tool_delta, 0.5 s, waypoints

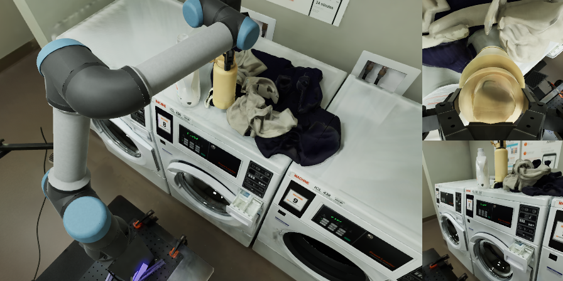R 51 730 831, -1 100 -1, 17 -1 -99, 66. Camera 1017, 0 83 55, 100 0 0

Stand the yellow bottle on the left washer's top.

R360549491500500474484
